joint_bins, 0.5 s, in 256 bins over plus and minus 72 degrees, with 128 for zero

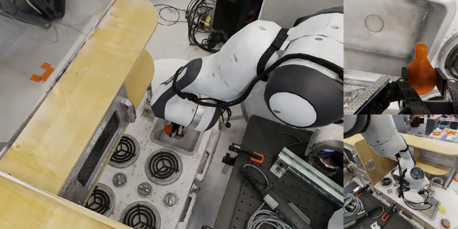R joints -11 52 0 -109 68 168 -94, 578 -144 69, 25 14 -96, -29 95 7, 43. Camera 377 313 1044, 21 -45 -87, -91 -42 0

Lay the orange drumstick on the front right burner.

130 128 139 125 138 139 126 10
